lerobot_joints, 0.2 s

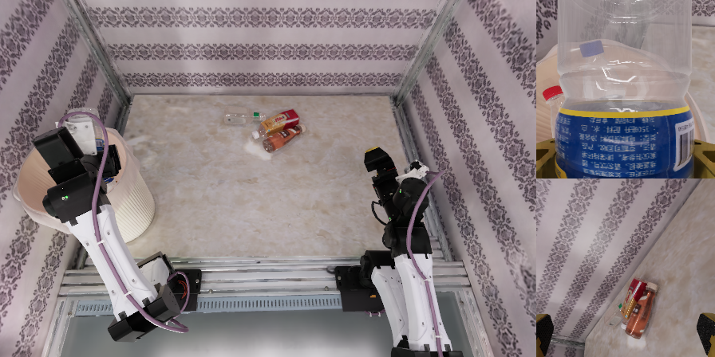R joints -1 25 29 -14 -5 60, 258 -297 263, 98 6 -18, -12 -50 -85, 93. L joints 30 54 80 -61 5 15, 227 418 356, 75 35 -57, 30 -94 -17, 60. Camera -181 25 950, 49 -3 -87, -3 -100 2
{"right_j1.pos": -1.5, "right_j2.pos": 24.7, "right_j3.pos": 29.1, "right_j4.pos": -14.3, "right_j5.pos": -5.4, "right_j6.pos": 59.6, "right_grip.pos": 100, "left_j1.pos": 29.6, "left_j2.pos": 53.6, "left_j3.pos": 80.3, "left_j4.pos": -61.4, "left_j5.pos": 5.1, "left_j6.pos": 15.1, "left_grip.pos": 64}

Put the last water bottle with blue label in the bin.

{"right_j1.pos": -1.5, "right_j2.pos": 24.7, "right_j3.pos": 29.1, "right_j4.pos": -14.3, "right_j5.pos": -5.4, "right_j6.pos": 59.6, "right_grip.pos": 100, "left_j1.pos": 34.5, "left_j2.pos": 50.9, "left_j3.pos": 79.1, "left_j4.pos": -58.4, "left_j5.pos": 10.8, "left_j6.pos": 17.8, "left_grip.pos": 39}
